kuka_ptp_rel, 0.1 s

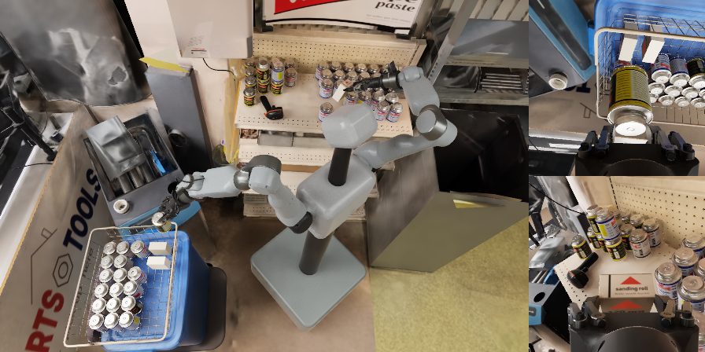R joints -32 -79 -26 114 128 -21 -58, 327 -428 215, 75 31 -58, 17 -95 -27, 75. L joints 71 75 2 -112 -9 -2 24, 406 621 77, 34 60 -73, -86 51 2, 45. Camera -381 694 1503, 39 -33 -86, -65 -76 0

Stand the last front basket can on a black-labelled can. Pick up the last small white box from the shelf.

R: PTP_REL {A1 0.35, A2 0.09, A3 0.94, A4 1.82, A5 1.20, A6 1.41, A7 1.23}
R: GRIP(33.7)
L: PTP_REL {A1 -0.55, A2 0.35, A3 -1.59, A4 -0.62, A5 -0.13, A6 -0.02, A7 0.57}
L: GRIP(0.0)
